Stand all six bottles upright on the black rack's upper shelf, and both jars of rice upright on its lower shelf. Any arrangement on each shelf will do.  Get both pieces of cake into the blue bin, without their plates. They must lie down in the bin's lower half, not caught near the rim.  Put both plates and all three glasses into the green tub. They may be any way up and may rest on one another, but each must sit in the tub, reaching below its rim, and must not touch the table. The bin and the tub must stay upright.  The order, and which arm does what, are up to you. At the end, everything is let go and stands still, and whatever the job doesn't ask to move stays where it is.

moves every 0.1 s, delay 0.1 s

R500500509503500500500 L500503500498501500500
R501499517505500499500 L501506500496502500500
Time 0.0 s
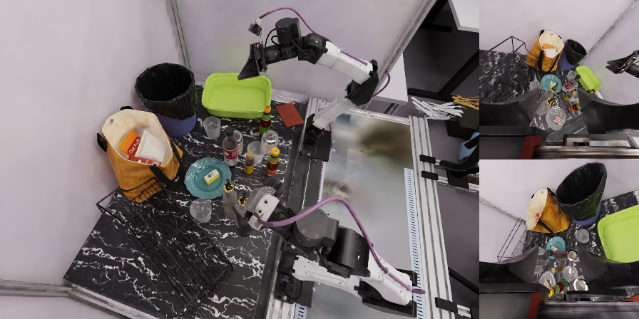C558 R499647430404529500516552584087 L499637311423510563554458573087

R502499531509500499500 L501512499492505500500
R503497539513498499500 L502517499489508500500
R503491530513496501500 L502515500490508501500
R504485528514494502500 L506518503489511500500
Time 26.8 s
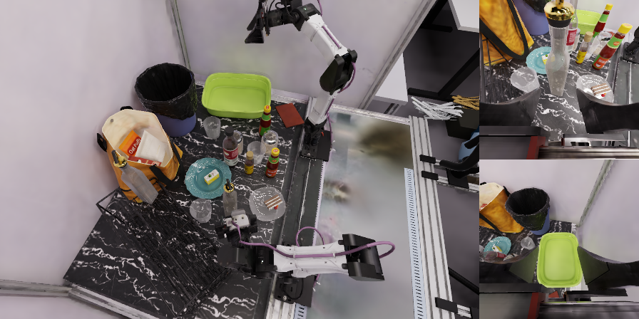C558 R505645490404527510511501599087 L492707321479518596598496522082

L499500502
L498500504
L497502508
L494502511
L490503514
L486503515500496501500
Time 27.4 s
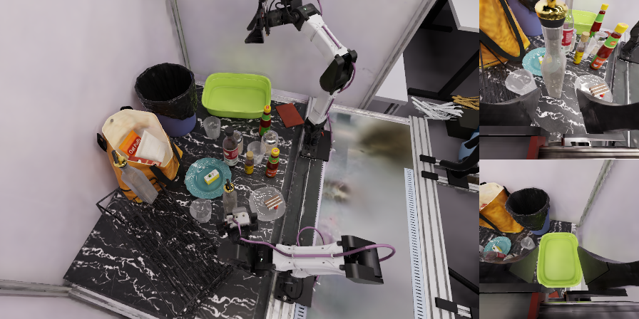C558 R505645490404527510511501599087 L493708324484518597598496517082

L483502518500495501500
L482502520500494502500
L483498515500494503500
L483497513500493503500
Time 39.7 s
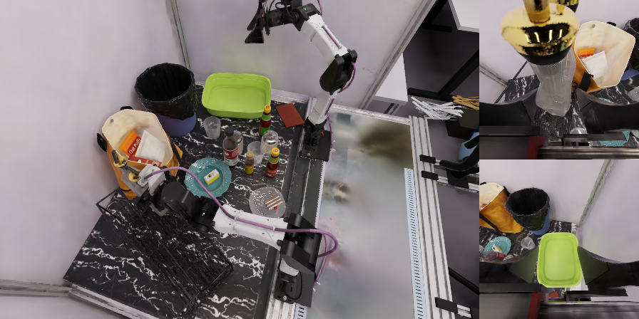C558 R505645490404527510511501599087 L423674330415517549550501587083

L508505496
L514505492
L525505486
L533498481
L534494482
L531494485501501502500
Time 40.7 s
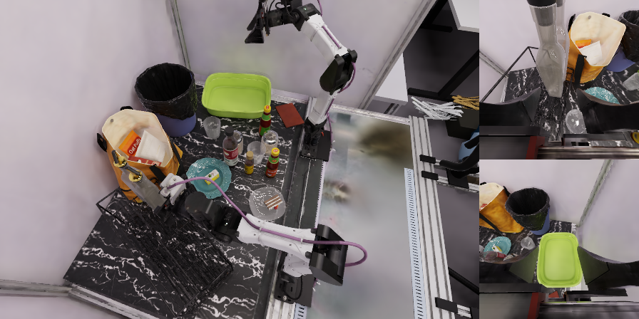C558 R505645490404527510511501599087 L440678324415519550551500586083

L540513522499509499500
L539513521499509499500
L538514519499508499500
L539517518499508498500
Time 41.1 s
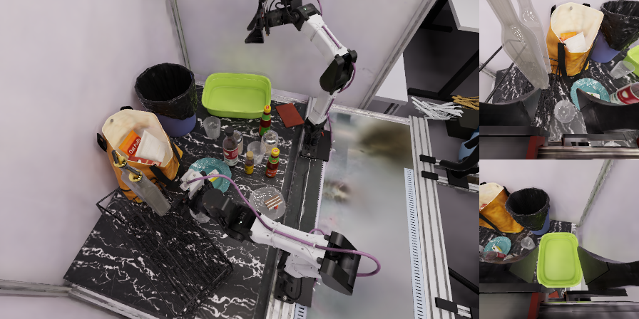C558 R505645490404527510511501599087 L453682332422520559560500580083

L539517518499507498500
L539517517499507498500
L538517516499507499500
L538519515499507499500
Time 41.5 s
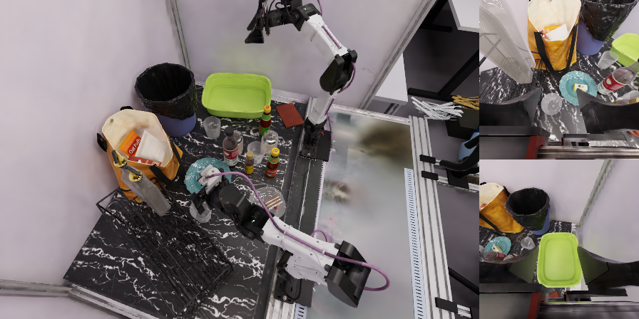C558 R505645490404527510511501599087 L467687339429522567568500573083

L538518514499507499500
L538517514500507499500
L538515514500507500500
L538515514501507500500
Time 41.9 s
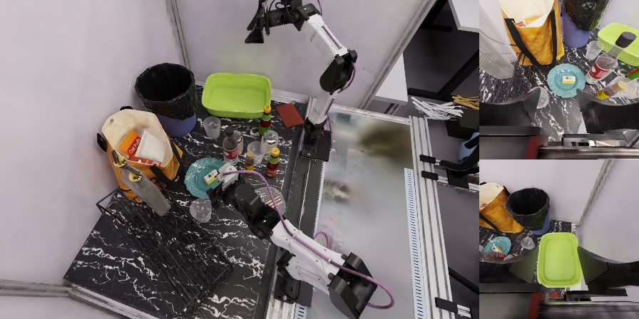C558 R505645490404527510511501599087 L480693344437524574576500565083

L537515513501508500500
L536515512501508501500
L536515512501508501500
L537514512502508501500
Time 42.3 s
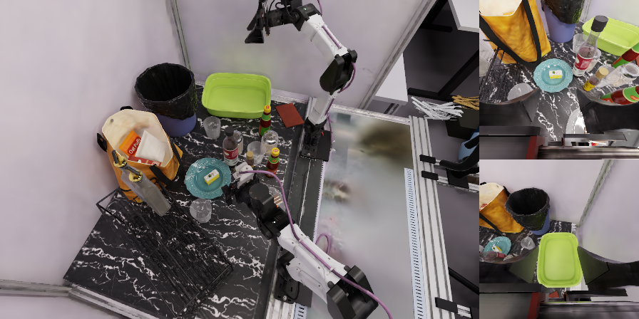C558 R505645490404527510511501599087 L493698349446524580583499556083

L538514512502508500500
L537514511502508500500
L537513511503508500500
L536515511503508500500
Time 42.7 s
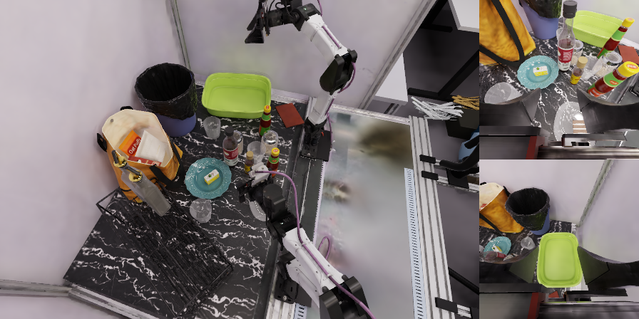C558 R505645490404527510511501599087 L507703353456524587589499545083

L536515511503508500500
L536514511503508500500
L535515511502508500500
L535519512501507499500
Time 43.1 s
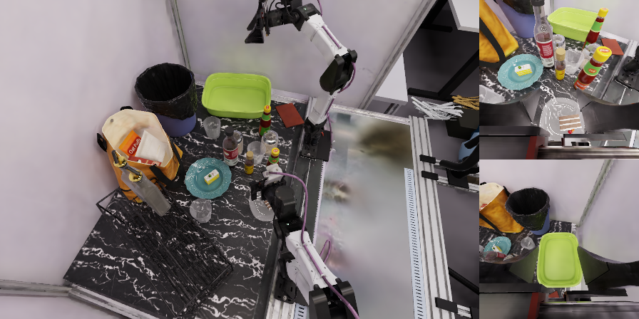C558 R505645490404527510511501599087 L521708357468522592594498534083

L533520512501506499500
L529521513501504500500
L522518512
L516513511502499501500
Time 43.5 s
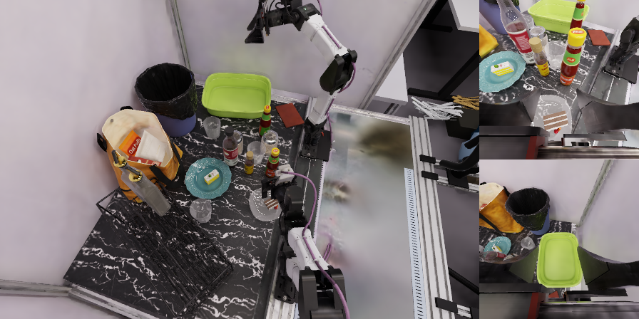C558 R505645490404527510511501599087 L532716360477525594597498525083

L510508509503498501500
L505505509504497501500
L502506508504496501500
L501507507503496501500
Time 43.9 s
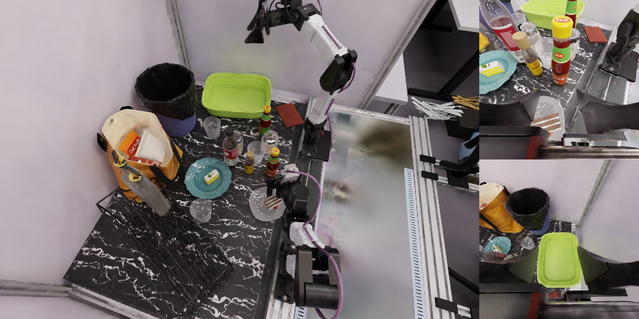C558 R505645490404527510511501599087 L536720364476524594597499525083

L500506505503497501500
L500503505503497501500
L499504504503497501500
L500506504503497501500
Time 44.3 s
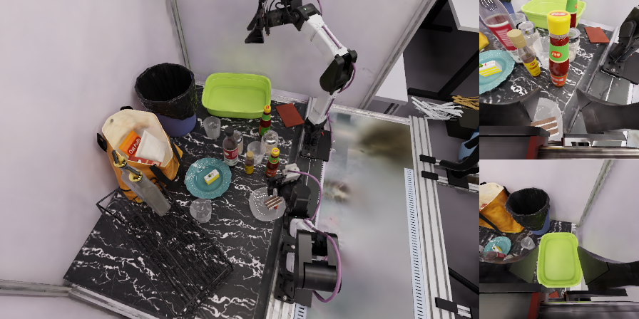C558 R505645490404527510511501599087 L537721365475522594597499526083

L499506504503497501500
L499504502503497501500
L498501500502498501500
L498499499
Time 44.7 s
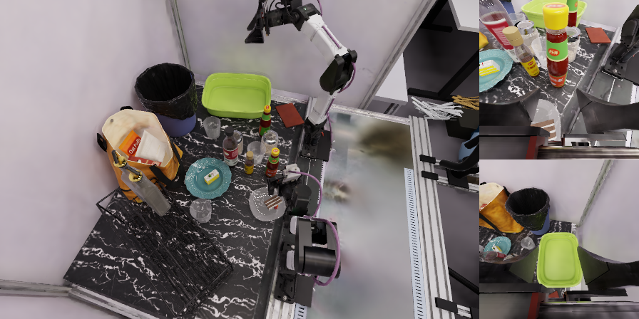C558 R505645490404527510511501599087 L537723366473520594596499528083

L498500498
L498502498
L498502498
L498502498
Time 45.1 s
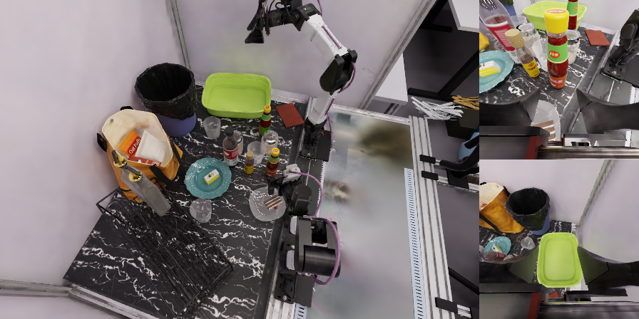C558 R505645490404527510511501599087 L537722366473519594596499528083

L499502498
L499502499
hold
hold
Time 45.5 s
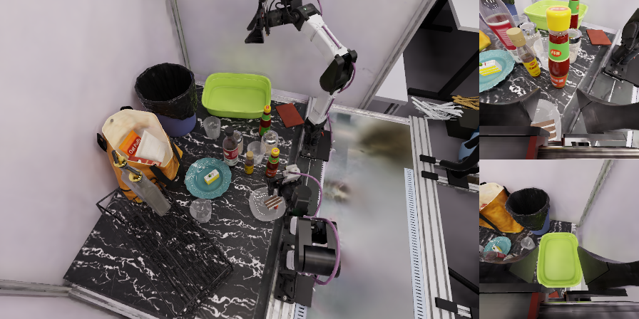C558 R505645490404527510511501599087 L537723366472520594596499529083

hold
L498502507
L496503514
L492505525
L491499534
L492492537505501500500
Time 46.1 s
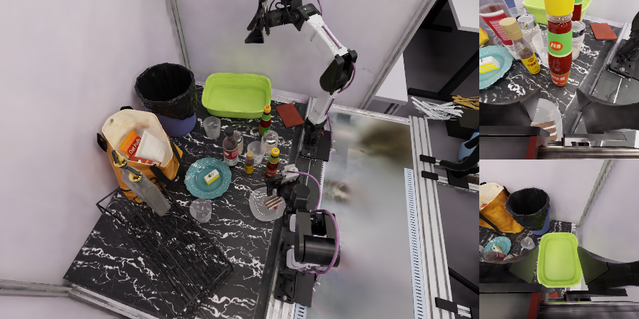C558 R505645490404527510511501599087 L534728369470524592595501531083

L495490534505503500500
L497490529505503500500
L497491526504503500500
L498491523504503500500
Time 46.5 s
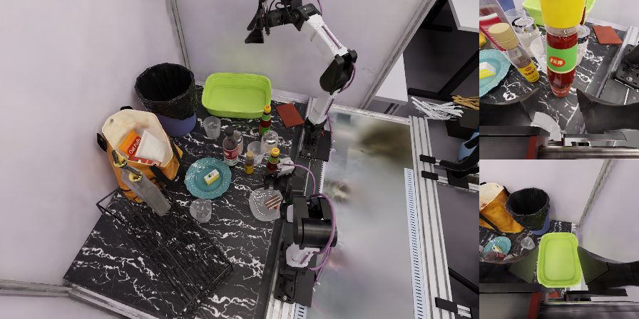C558 R505645490404527510511501599087 L532728377470522593595500531083

L499492520503503500500
L498492519503503500500
L498492519503502500500
L498493519503502500500
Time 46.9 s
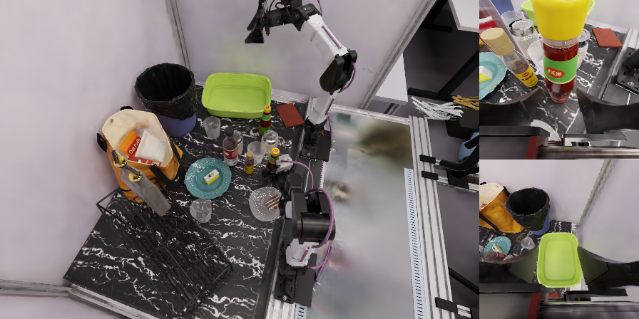C558 R505645490404527510511501599087 L532728380470522593595499531083

L498493518503502501500
L498492515503502501500
L499491512503502501500
L499490510503502500500
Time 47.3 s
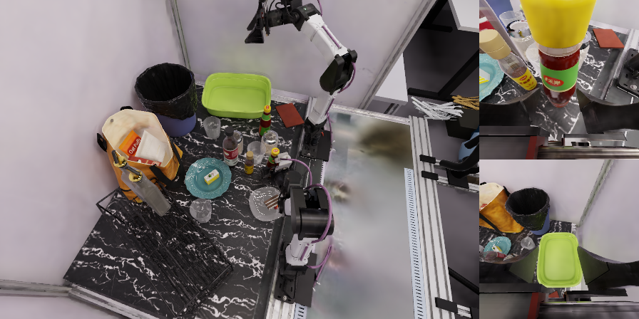C558 R505645490404527510511501599087 L531729382470522593595500531083

L500491510502503500500
L500491510502503500500
L500491510502502500500
L500493508
L501497503
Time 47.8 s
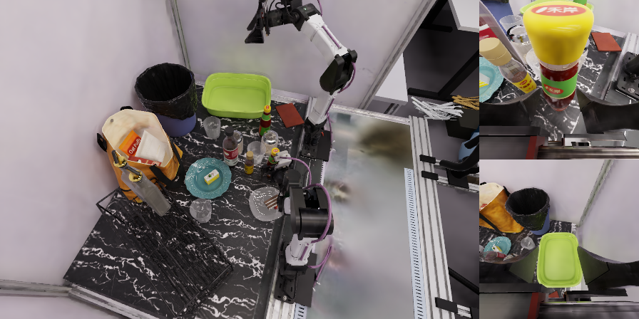C558 R505645490404527510511501599087 L531726384471519594595499530083

hold
L500502499
hold
hold
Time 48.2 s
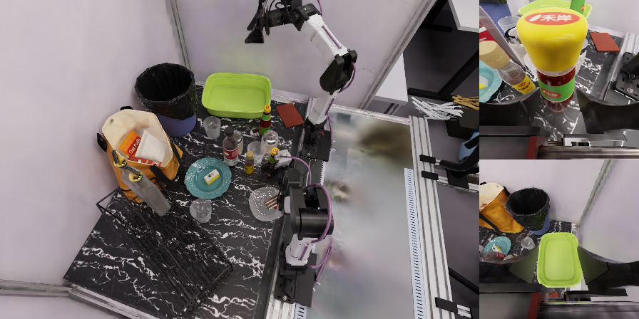C558 R505645490404527510511501599087 L532727384472520594596499529083

hold
L499498500
L499498500
L499498500
L500498500
L500498500
L500498500501500500460
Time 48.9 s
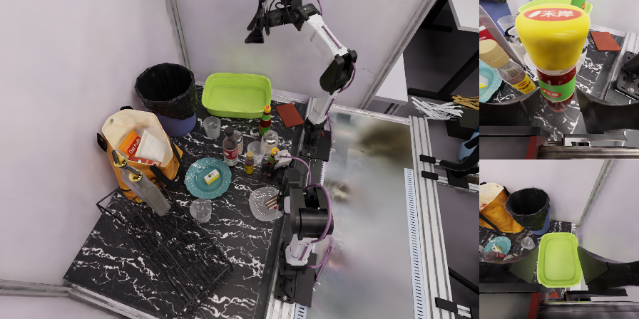C558 R505645490404527510511501599087 L531727384472521594596499529083

L500498500501500500460
L500498500501500500460
L500498500501500500460
L500498500501500500460
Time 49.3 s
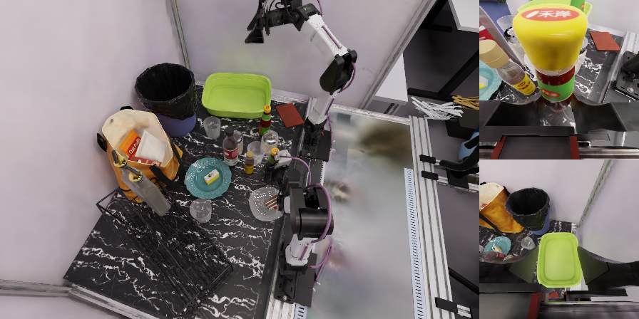C558 R505645490404527510511501599087 L532727384472521594596499529051

L500498500501500500460
L500493500
L500488500
L500483500
L500478501
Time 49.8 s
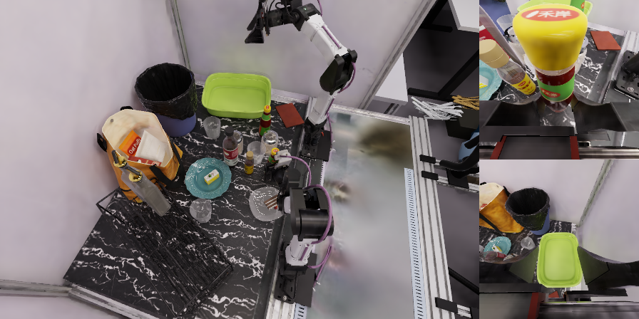C558 R505645490404527510511501599087 L532727383472523593596500529051

L500470503503500500490
L500463506505500500490
L500446509507500500490
L500431512509500500490
